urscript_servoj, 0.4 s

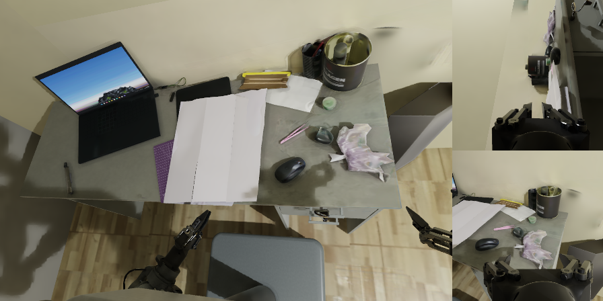R joints 43 -54 -66 125 55 -33 -51, 300 -436 235, 74 33 -58, 41 -91 -1, 89. L joints -65 76 155 -118 96 -16 -31, 276 75 76, 84 -54 3, 1 -4 -100, 20. Camera 157 -201 850, 37 27 -89, 9 -96 -26
servoj([0.7431, -0.9362, -1.1576, 2.1759, 0.9618, -0.5790, -0.8945]) # right
rq_move(0) # right
servoj([-1.1336, 1.3190, 2.7039, -2.0615, 1.6696, -0.2806, -0.5400]) # left
rq_move(198) # left

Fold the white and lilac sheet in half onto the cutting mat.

halt
